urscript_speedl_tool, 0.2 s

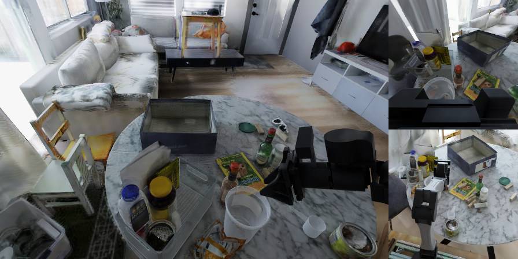R 210 414 296, -77 50 40, 50 8 86, 42. Camera 583, 3 62 79, 100 -5 0

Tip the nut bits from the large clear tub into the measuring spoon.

speedl(in_tool([-0.025, -0.004, 0.070, 0.00, 0.00, 0.00]), a=5)
rq_move(111)
